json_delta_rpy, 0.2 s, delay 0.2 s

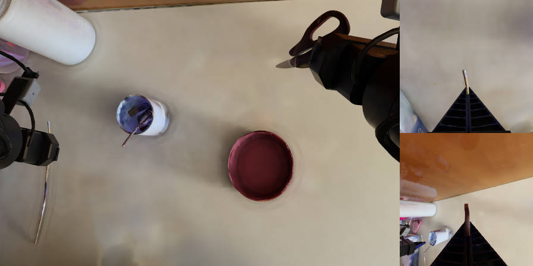R 464 -200 237, 58 44 -69, -3 -83 -56, 6. L 333 283 46, 1 0 -100, -18 -98 0, 2. Camera 303 -200 861, 7 24 -97, 2 -97 -24

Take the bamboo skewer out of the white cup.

{"right": {"grip": 0.00}, "left": {"position": {"x": 2.0, "y": -0.7, "z": -5.4}, "rotation": {"roll": 0.1, "pitch": 0.7, "yaw": 0.0}, "grip": 0.00}}
